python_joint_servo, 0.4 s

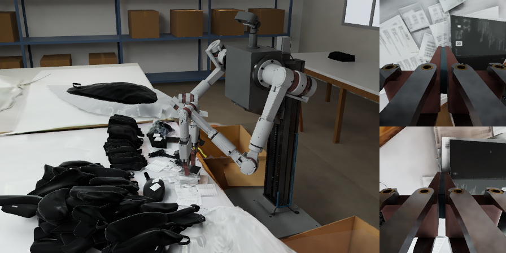R joints 144 -102 -144 -84 40 109 -78, 344 78 69, 11 16 -98, 54 82 20, 0. L joints -110 -89 129 -112 -32 122 -23, 408 169 71, -12 -20 -97, -53 -82 23, 0. Camera 946 1676 884, -32 -88 -34, -94 34 0
right.servo_j([2.514, -1.773, -2.507, -1.460, 0.697, 1.908, -1.363])
right.gripper.move(0.000)
left.servo_j([-1.928, -1.558, 2.254, -1.951, -0.555, 2.125, -0.398])
left.gripper.move(0.000)

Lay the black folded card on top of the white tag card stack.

right.servo_j([2.510, -1.757, -2.489, -1.528, 0.704, 1.947, -1.346])
left.servo_j([-1.951, -1.549, 2.221, -1.955, -0.594, 2.144, -0.374])
